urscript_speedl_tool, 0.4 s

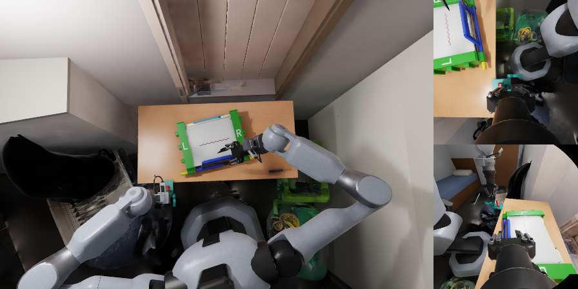R 11 1239 112, -69 71 -16, -24 0 97, 45. L -228 1307 -52, 18 98 1, 5 0 -100, 13. Camera 1363, 0 99 14, 100 0 0

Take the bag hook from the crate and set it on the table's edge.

speedl(in_tool([0.000, 0.000, 0.000, 0.00, 0.00, 0.00]), a=5) # right
rq_move(125) # right
speedl(in_tool([0.000, 0.011, 0.018, -0.01, 0.01, 0.02]), a=5) # left
rq_move(255) # left
